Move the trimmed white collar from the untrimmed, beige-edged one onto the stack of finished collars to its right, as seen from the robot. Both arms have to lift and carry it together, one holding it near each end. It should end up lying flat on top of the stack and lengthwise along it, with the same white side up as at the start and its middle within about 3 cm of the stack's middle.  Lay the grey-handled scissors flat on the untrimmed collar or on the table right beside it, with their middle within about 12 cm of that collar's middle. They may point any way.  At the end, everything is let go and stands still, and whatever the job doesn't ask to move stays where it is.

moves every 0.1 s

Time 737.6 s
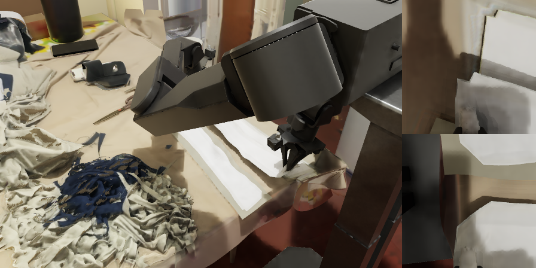C540 R554672427478597488442497582008e584622505 L497673507514597520581501441008e473618422

R536496511497499498493 L524497509501499499493
R530503506496498499493 L523502510
R522508503497497501493e545501503 L519509508502500499493
R518510504e545504498 L511515504
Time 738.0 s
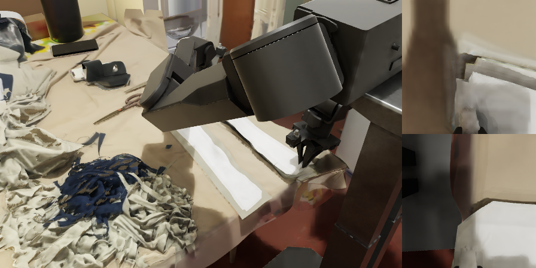C540 R564675431479597485439499579008e600621509 L505674511515596523581502441008e477618426

R517512504498503498493 L507517500499498499493
R509506500 L504512499
R504505499e519506495 L503510499e500497502
R502505495e519509492 L501510499e499497502
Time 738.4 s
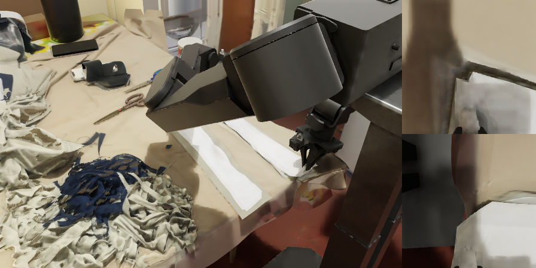C540 R566679432479597485439500579008e609622509 L507680511515596522582501442008e479619427

R503507497 L498509497
R502506499 L496504501
R502505498 L498505501
R503505496e512506494 L499506500
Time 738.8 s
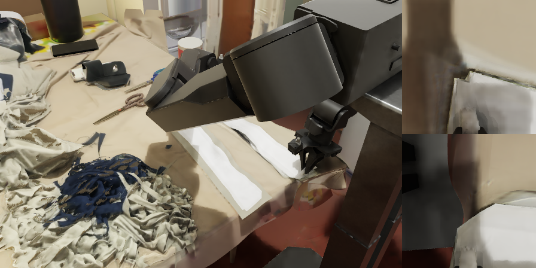C540 R566682433479597485440500580008e611623508 L506683511515596522582500443008e479619427

R504505495e513507493 L500505500
R504502496 L500502501
R502499498
R501497498
